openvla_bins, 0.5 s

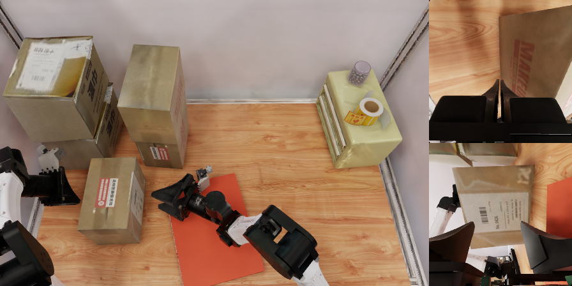R -160 166 986, -89 -36 29, 7 53 85, 88. L -403 162 971, 43 13 89, 89 -20 -41, 1. Camera 1027, -1 -49 -87

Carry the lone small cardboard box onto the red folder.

124 131 131 127 127 128 255 128 129 130 127 130 126 0
